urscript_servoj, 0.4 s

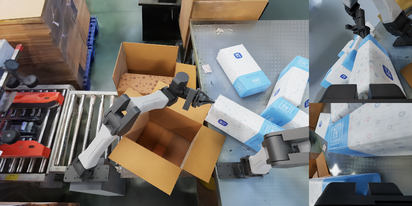R joints -93 78 55 -76 -47 -42, 97 -505 454, 74 6 -67, -54 -55 -64, 0. L joints -52 141 108 27 62 52, 289 -238 464, -41 -91 -6, -62 33 -71, 0. Camera -122 46 1212, 48 -1 -88, -2 -100 0
servoj([-1.6214, 1.3560, 0.9644, -1.3273, -0.8218, -0.7312]) # right
rq_move(255) # right
servoj([-0.9050, 2.4641, 1.8777, 0.4658, 1.0875, 0.9024]) # left
rq_move(255) # left

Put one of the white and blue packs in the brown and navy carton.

servoj([-1.5857, 1.2451, 1.0008, -1.4755, -0.8577, -0.6316]) # right
servoj([-0.9408, 2.4369, 1.9040, 0.4894, 1.1087, 0.8970]) # left
